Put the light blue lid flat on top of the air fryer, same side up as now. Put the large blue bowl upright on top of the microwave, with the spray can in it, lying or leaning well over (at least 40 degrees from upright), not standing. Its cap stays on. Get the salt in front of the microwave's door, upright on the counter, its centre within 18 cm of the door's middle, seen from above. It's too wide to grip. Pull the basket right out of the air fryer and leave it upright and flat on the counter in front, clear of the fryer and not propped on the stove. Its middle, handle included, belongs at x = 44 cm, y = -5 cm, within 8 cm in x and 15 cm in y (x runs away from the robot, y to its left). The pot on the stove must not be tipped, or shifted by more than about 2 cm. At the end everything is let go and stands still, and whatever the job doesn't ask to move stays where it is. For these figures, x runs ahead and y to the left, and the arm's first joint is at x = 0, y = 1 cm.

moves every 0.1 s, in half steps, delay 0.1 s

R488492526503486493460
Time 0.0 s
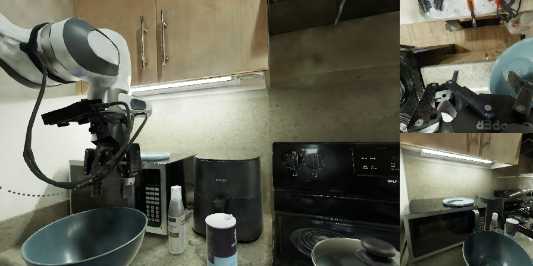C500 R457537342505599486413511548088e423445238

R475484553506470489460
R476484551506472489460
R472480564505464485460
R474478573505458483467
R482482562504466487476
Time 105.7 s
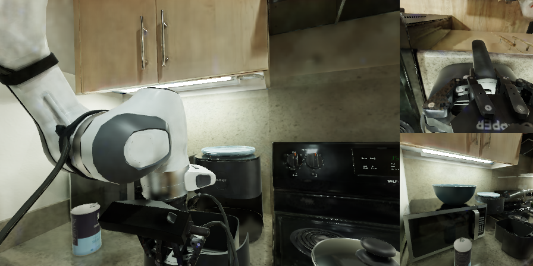C500 R488573338503599513405499532034e434439251

R499494492
R499494494
R499494496
R502494498
R502494502
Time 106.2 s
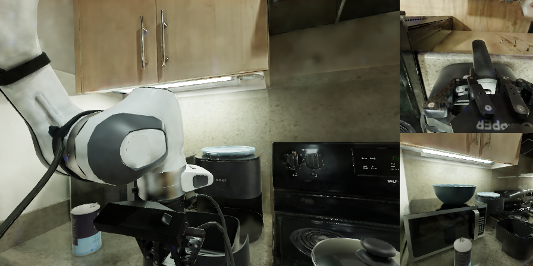C500 R488573337505599512406500534034e433440249

R505494503
R505494503
R505496503
R505496503
R505496503
R505496503500500500526
R505496503500500500526
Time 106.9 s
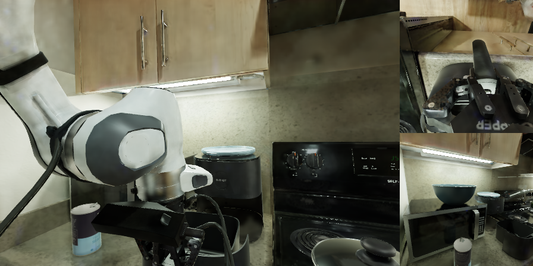C500 R488573336505599513406501533034e433440249

R505496503500500500526
R498502500500500502517
R493510493497500505508
R490512492
R493512493
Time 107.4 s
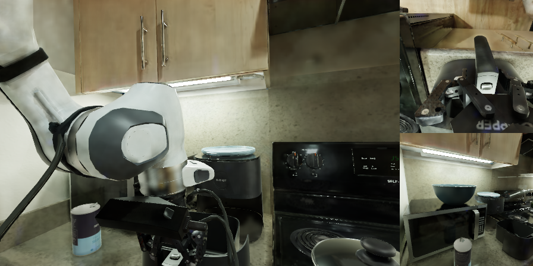C500 R489571337506599514406501534060e433440248

R495510497
R496508499
R496508501
R496504503
R497502505
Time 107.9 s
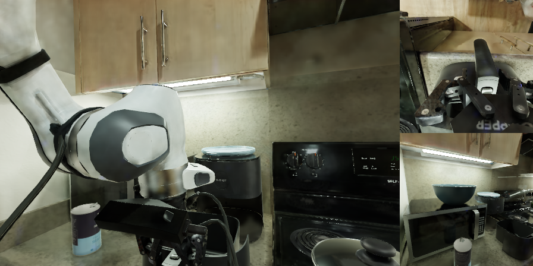C500 R489572336505599512406500534060e433440248

R496468503
R496434499
R496390501
R496354503
R497334505506498497500
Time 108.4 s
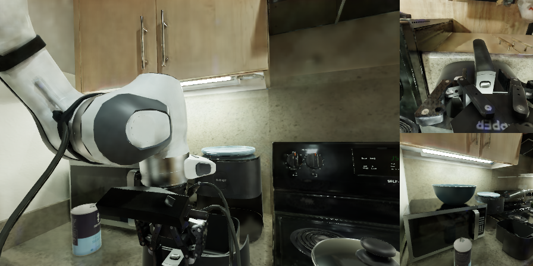C500 R489565336503599511406500534060e431442244

R495326505506498497500
R494376503
R494426501
R494470499
R496492499
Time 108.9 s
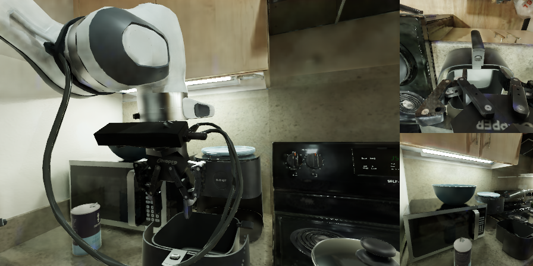C500 R489542337504599514406499533060e423449230

R496496499
R498496498
R500496500
R502494500
R504494499
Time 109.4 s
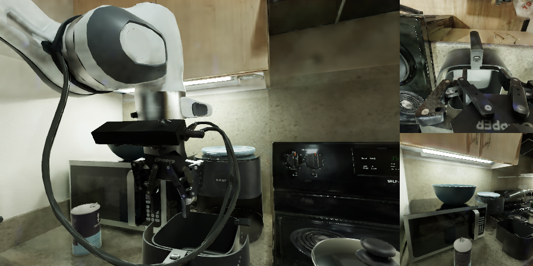C500 R488541337504599513405499533060e423449229

R504496497
R504498497
R504500497
hold
hold
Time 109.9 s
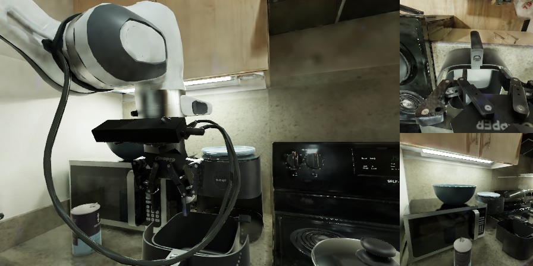C500 R488541337504599513406500533060e423449229

hold
hold
hold
hold
hold
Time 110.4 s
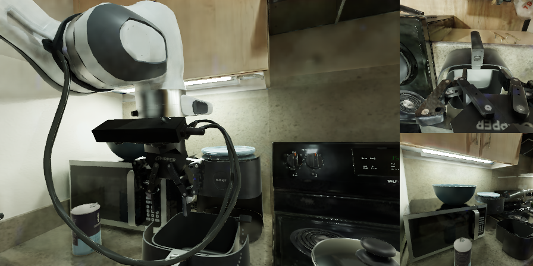C500 R488541337504599513406500533060e422449230

hold
hold
hold
hold
hold
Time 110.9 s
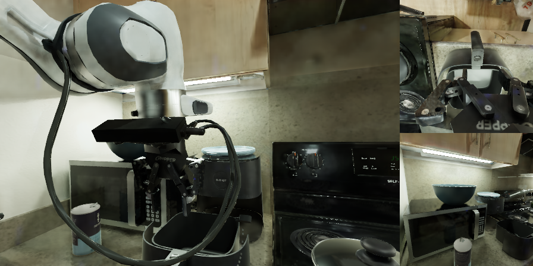C500 R488541337504599513406500533060e422449230

hold
hold
hold
hold
hold
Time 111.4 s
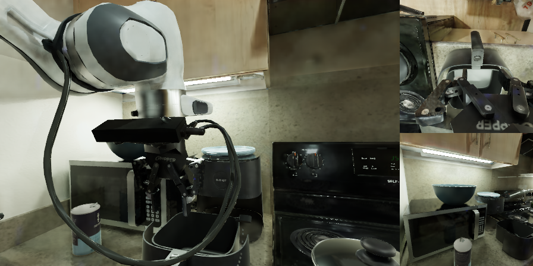C500 R488541337504599513406500533060e422449230

done
